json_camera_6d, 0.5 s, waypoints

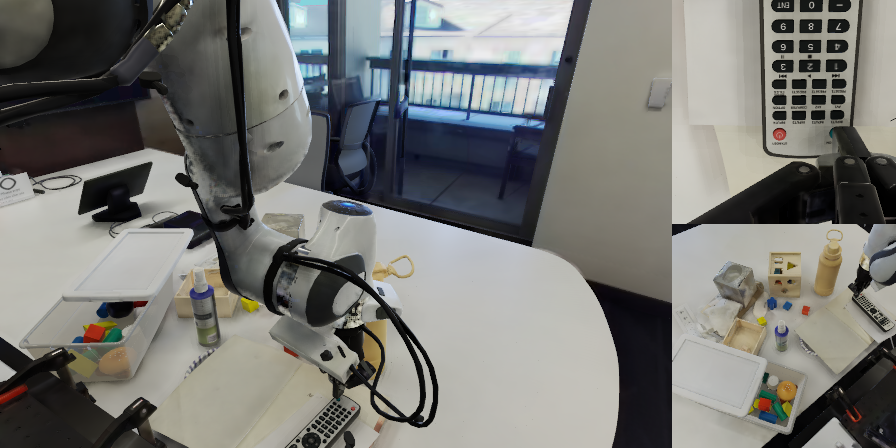R 4 284 700, -3 90 44, -79 -29 54, 0. Camera 648, -1 -90 -44
{"arm": {"position": [0.004, 0.284, 0.700], "rotation": [-0.610, 0.328, -0.722, -0.792, -0.289, 0.538], "gripper": 0.000}}

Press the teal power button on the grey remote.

{"arm": {"position": [0.011, 0.296, 0.709], "rotation": [-0.607, 0.347, -0.715, -0.795, -0.262, 0.548], "gripper": 0.000}}
